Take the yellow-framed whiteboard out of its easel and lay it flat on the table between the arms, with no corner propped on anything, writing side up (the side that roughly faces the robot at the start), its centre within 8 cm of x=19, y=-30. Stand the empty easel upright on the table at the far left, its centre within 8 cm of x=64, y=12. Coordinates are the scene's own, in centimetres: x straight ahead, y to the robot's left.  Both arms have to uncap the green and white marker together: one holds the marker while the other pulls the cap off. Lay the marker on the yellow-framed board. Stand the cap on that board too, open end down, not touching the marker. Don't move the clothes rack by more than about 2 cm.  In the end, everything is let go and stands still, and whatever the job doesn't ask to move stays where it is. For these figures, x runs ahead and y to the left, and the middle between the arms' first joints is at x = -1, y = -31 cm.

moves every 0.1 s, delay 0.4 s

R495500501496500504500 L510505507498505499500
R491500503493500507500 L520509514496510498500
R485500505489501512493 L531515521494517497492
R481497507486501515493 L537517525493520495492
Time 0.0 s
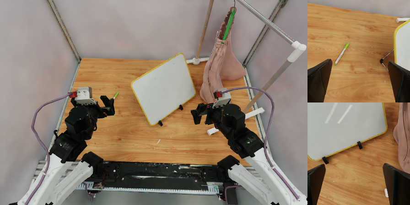C558 R550681351468537587595512529088 L440666356508514599598482495088

R485494506489502514495 L533512519496519494494
R484492506488503516495 L536510517497522492494
R482492506486503518495 L537510517497524491495
R480491508483504520492 L537511518497526489491
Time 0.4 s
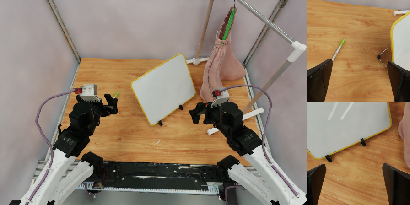C558 R546683353466544583594522527081 L446673362519524595597481486081

R479492510481504521495 L538513517496527488494
R478494509481505521492 L535515513496528486491
R478494508481505521495 L532513509496529485495
R479492508481505521492 L527507505498529483492
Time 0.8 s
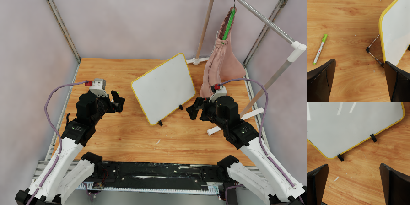C558 R542683355462550578590539519074 L455680368538531587591473470073

R480491509481506520495 L524506502498529483495
R481491510480507520493 L520506496498529482491
R482492509481507519500 L516505492499527483494
R487491506486505515500 L512499491501522486500
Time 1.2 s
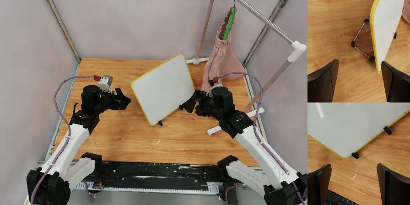C558 R536684358456558569582556506065 L462689373560534572579458455063

R489491506488505513495 L509496490502518488500
R490491505489504512495 L507494491503516490500
R490491507489504511500 L504496492502514491500
R493492507490504510500 L503499492501511492500
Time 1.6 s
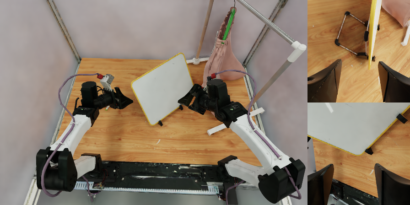C558 R531685361451562561573567490060 L465694373577529557562444444056

R493493506491504509500 L503498493501508494500
R493493506491504509500 L503496493502506496500
R493493506491504509500 L502496495502504498500
R495492505494503507500 L500497496501503498500
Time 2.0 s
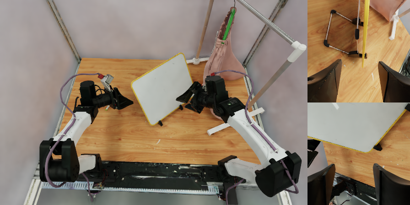C558 R529685363448564557567572480056 L466694372585523548551440439056

R497493504496502505500 L500498497
R498492502498501503500 L500498497
R499492502 L500499498
R500492502
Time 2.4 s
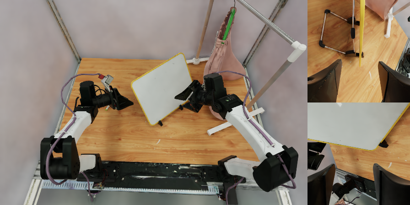C558 R527685364446565553562574472056 L466693372586521546549440437056

R500493502
R500494502
R500497502
hold
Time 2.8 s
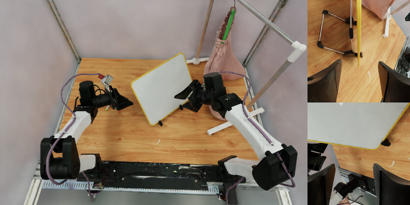C558 R527684364446565553560574471056 L466693371587520545547440435056

hold
hold
hold
hold
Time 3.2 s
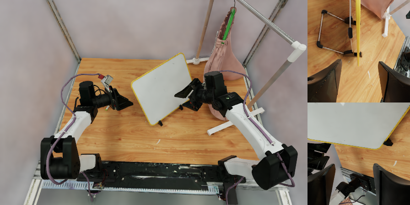C558 R527683365445565553560575470056 L466693371587519545546439435056

L508502505500500500495
L516504510500500500495
L527507517500499501494
L535507521
L538505526502497501495
L537500531504496500500
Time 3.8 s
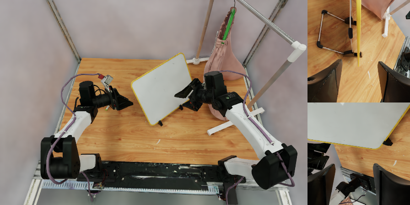C558 R527683365445565553560575470056 L468694372588520544546438436052

L533494533506496500500
L530488534508495500500
L520483527508496499500
L512482520508496499500
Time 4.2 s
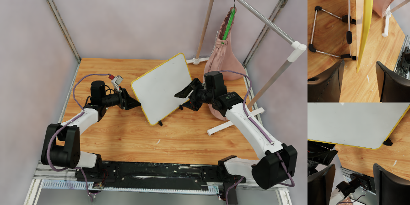C558 R527683365445565553560575470056 L480702375588524540545435439047

L505483514507496499500
L504484512506497499500
L505485510506498500460
L505486509505499500460
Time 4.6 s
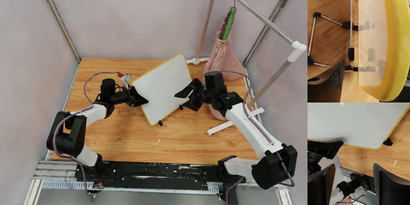C558 R527683365445565553560575470056 L485702380588523542546436438047

L504487507505499500467
L502492505503499500495
L501495502
L501496502
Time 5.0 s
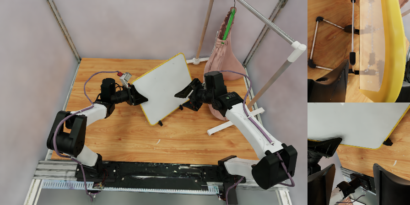C558 R527683365445565553560575470056 L486700382587521544547439437004

L500495502
L500496501
L500496501
L498481498505501499498
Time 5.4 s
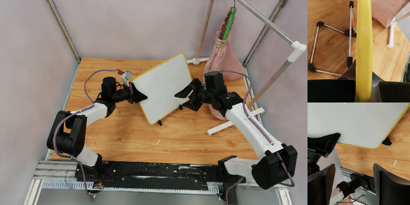C558 R527683365445565553560575470056 L486699383587521545548439437003

L496467495510502499498
L494459493513502499498
L489450488513502499498
L484447485511502499498
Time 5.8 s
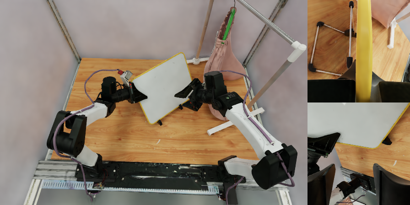C558 R527683365445565553560575470056 L486699383586522546549439437003

L480454485502501496498
L478463486494501493498
L480473486486501488498
L481479487480501485498
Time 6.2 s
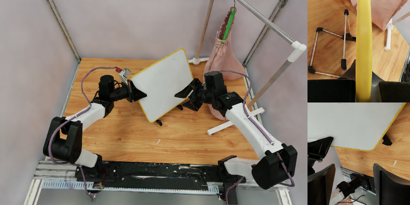C558 R527683365445565553560575470056 L484688381586517547548443433003

L481478486478501483498
L481473486478501482498
L476470490481499481498
L472469495483497481498
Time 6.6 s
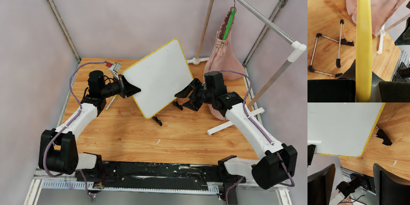C558 R527683365445565553560575470056 L477679380586514549546434440003

R502498511497501501500 L466473501485494483498
R504497521494501502500 L463475507487491485498
R504498524492501502500 L469477507492493489498
R504505527488501502500 L469479509493492490498
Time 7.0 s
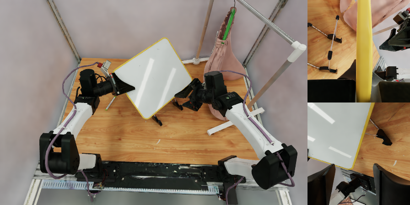C558 R527683365445565553560575470056 L469675380585512552536416460003

R504509526484500503500 L467482511492492490498
R503508524484500503500 L469487510492492491498
R499515524484500504500 L465495514491490491498
R493522520483500505500 L464503515489489490498
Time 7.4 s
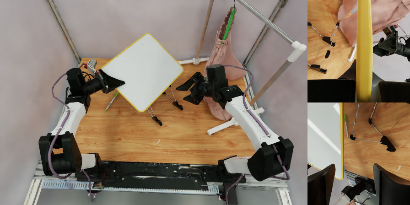C558 R529680374446565553557575466056 L458670384579509561529407476003

R490522514484499505500 L468506514490491491498
R485527512485500505494 L467513515491490492498
R483531509486501504494 L467517515493490493498
R479531508487502504500 L466521516493489493498
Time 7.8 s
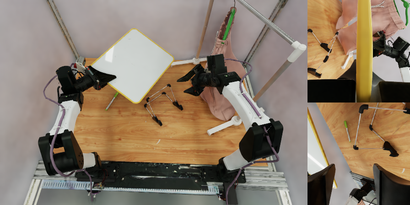C558 R530683386445570546553572455056 L446668389571509570522403490003

R476529508489501504500 L464527516493488493498
R476524507492501504500 L467532515493489493498
R478518505494500503500 L471533511493490494498
R481513504496500503500 L476531508494492495498
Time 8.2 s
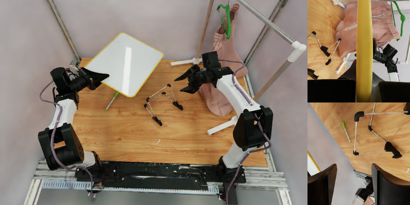C558 R527692391444573538550567445050 L436672394564511576515401502003

R486509503497500502500 L484522504496495497498
R490507500 L487518502498496498498
R493504499 L489517501498496498498
R494503498 L488518501498496498498
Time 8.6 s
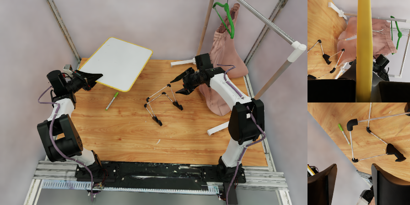C558 R522697393443574535548565441050 L429679398557513581508401511003

R494504497 L488519501497496498498
R494505497 L489519500497497498498
R494505497 L491518499498497498498
R496505498 L492516498498497498498
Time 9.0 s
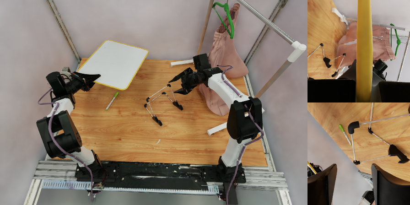C558 R522697394443574535547565440050 L426682400554514583506401513003

R498503498 L492516498498497499498
L493514498
L494513497
L496511496
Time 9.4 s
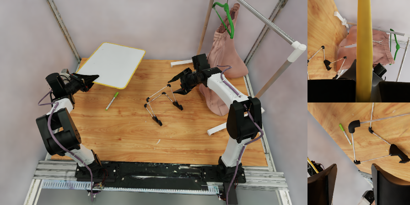C558 R520698393442574534547564440050 L423685401551515584503401516003

L497510496
L497509496
L498509496
L498509496
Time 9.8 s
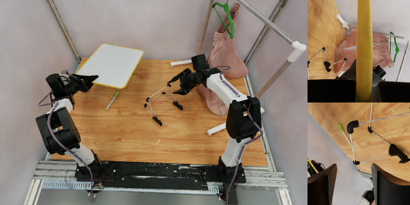C558 R520699393442574534547564440050 L422686402550516585502402517003

L500507496
L501503498
hold
L501498499
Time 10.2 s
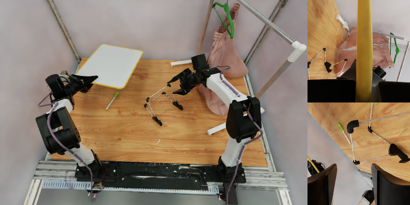C558 R520699393442574534547564440050 L421688401549516585502402518003

L501499499
hold
hold
hold
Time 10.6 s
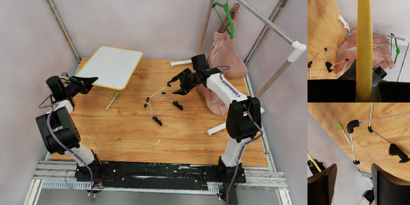C558 R520698393442574534547564440050 L421688401549517586502402518003

hold
hold
hold
hold
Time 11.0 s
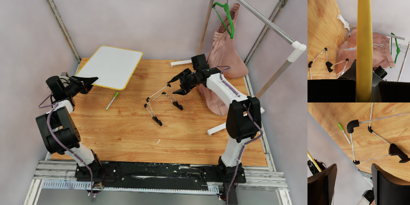C558 R520698393442574534547564440050 L421688401550516585502402518003

R495505502
R488510504
R480517507
R474524509
R472532512499500499495
R473533515499501498495
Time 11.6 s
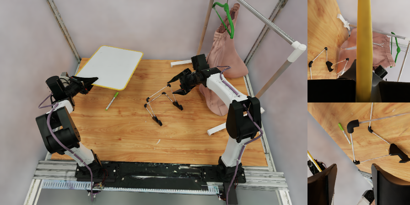C558 R518698393441574534547565440050 L421688401550516585502402517003

R477528517500502498495
R479522517502502499500
R486510517503503499500
R492501516504503500500
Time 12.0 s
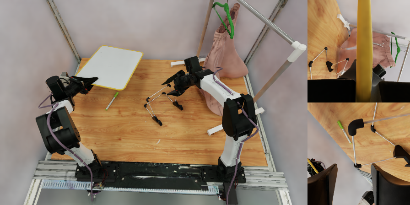C558 R510705394440574531548564440046 L421688401550516585502402517003

R496497514504503499500
R498497513504502499500
R499499511503502499460
R499500510503502499460
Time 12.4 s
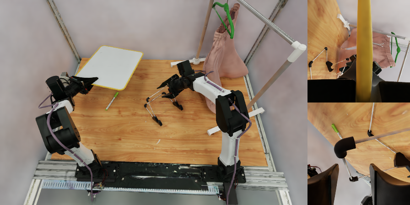C558 R506711395441575529549563439044 L421688401550516585502402517003

R499501508502502499470
R499502505
R500502504
R500502502
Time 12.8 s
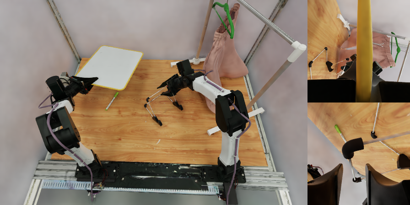C558 R505710397440574532548564440003 L421688401550516585502402517003

R501502501
R501502501
R498490495
R494478489
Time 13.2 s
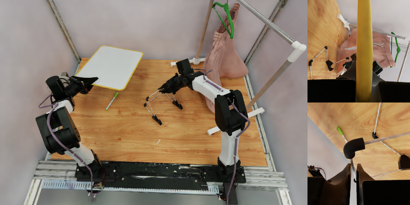C558 R505710398441574532547564440003 L421688401550516585502402517003

R494462482
R495446474
R503430469499502501497
R509417467500503503497
R509431474500502504497
R512435472499502504497
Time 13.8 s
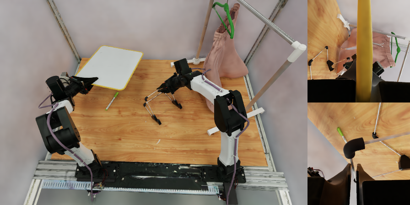C558 R503708396444576533550563440003 L421688401550516585502402517003

R514441469496502502497
R517439464495503502497
R518428461496503502497
R515440466497502503497
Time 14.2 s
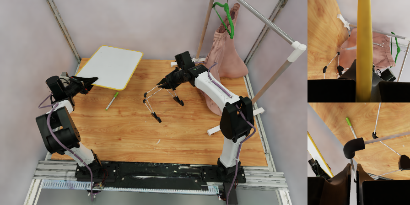C558 R504687391444574538547566441003 L421688401550516585502402517003

R515441465497502503497
R515447464496502502497
R516450464494502501497
R515448465495502502497
